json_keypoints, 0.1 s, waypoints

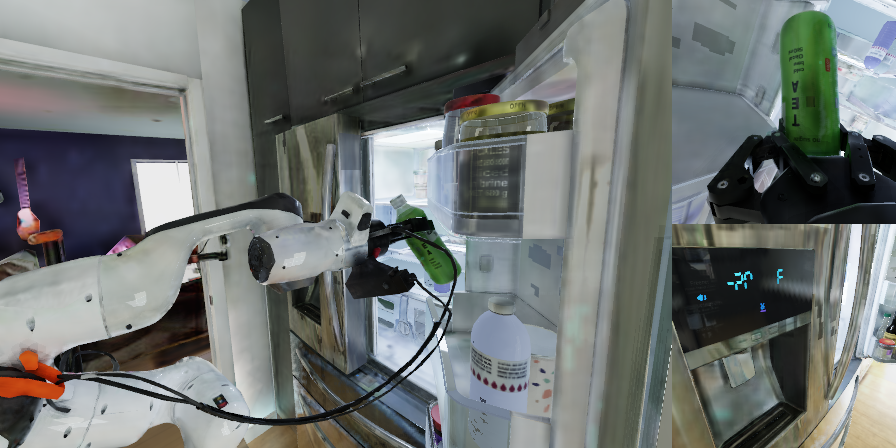R 409 -224 555, 100 -8 1, 8 92 -38, 58. Camera -75 -583 661, 59 79 -15, 80 -60 -4
{"arm": {"points": [289.6, -214.6, 554.0, 406.2, -259.9, 570.0, 412.2, -188.2, 540.9]}}

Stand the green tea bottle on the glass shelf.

{"arm": {"points": [345.5, -147.3, 557.4, 464.6, -167.6, 544.6, 463.5, -131.4, 533.1]}}
